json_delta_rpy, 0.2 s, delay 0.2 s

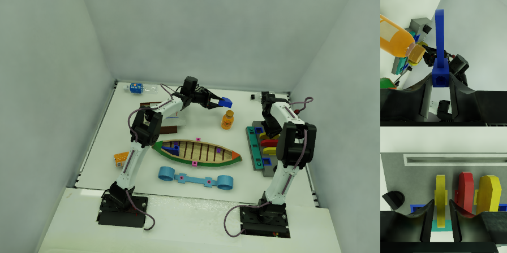R 384 -376 80, 4 -56 -83, -100 -9 1, 27. L 494 -101 174, 24 -91 -32, 52 -16 84, 28. Camera -195 21 944, 56 2 -83, 7 -100 2

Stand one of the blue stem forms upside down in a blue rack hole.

{"right": {"position": {"x": 12.0, "y": 21.6, "z": 16.3}, "rotation": {"roll": 9.4, "pitch": -5.6, "yaw": 4.0}, "grip": 0.41}, "left": {"position": {"x": -0.4, "y": 0.3, "z": -1.6}, "rotation": {"roll": 0.3, "pitch": 0.3, "yaw": 0.1}, "grip": 0.00}}
